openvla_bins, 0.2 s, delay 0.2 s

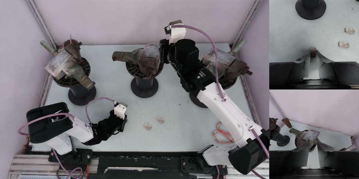R 119 -169 786, -27 -71 65, 96 -28 10, 30. L -57 149 1021, 47 -41 78, 85 43 -29, 24. Camera 967, -4 -52 -85

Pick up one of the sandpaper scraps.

128 128 128 128 128 128 90 128 128 128 128 128 128 120
